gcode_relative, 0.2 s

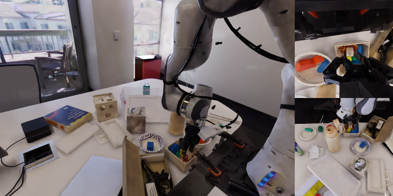R 303 7 60, -6 13 -99, 12 98 12, 47. Camera 36 535 641, 66 -59 -46, -66 -75 4

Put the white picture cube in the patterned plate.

G91 G1 X0.0 Y0.0 Z0.0 A-0.1 B0.0 C0.0 S47.5
